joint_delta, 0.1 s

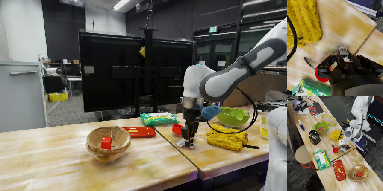R joints 32 -34 -24 -164 -17 132 11, 323 65 21, 0 1 -100, -22 98 1, 32. Camera -55 590 352, 80 -57 -19, -58 -82 1

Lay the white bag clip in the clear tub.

R501504503504501493502468
